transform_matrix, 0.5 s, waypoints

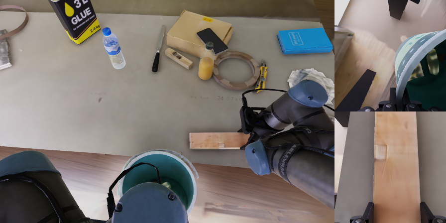R 390 -199 31, -3 30 -96, 100 8 0, 60. L 89 33 214, 0 0 -100, 91 42 0, 9. Camera 86 7 759, 48 10 -87, 10 -99 -5
right matrix: -0.079 0.996 -0.028 0.390 0.952 0.084 0.295 -0.199 0.296 -0.003 -0.955 0.031; gripper: 0.060
left matrix: -0.419 0.908 -0.002 0.089 0.908 0.419 0.004 0.033 0.004 0.000 -1.000 0.214; gripper: 0.009

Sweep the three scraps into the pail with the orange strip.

right matrix: -0.077 0.997 -0.029 0.389 0.952 0.082 0.294 -0.199 0.296 -0.005 -0.955 0.020; gripper: 0.020
left matrix: -0.420 0.907 0.000 0.217 0.907 0.420 0.001 0.072 0.001 0.001 -1.000 0.252; gripper: 0.000
